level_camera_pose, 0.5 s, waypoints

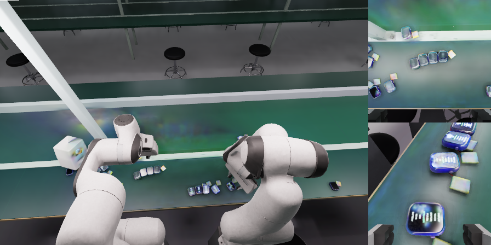R 285 1057 408, -33 92 -20, -49 2 87, 67. L -226 793 429, -2 100 0, 100 2 5, 78. Camera 1107, -1 78 63, 100 1 0
R571764352467592480451502587067 L444698357498600500600502505078

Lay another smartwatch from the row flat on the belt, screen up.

R569771349467593482453500588068
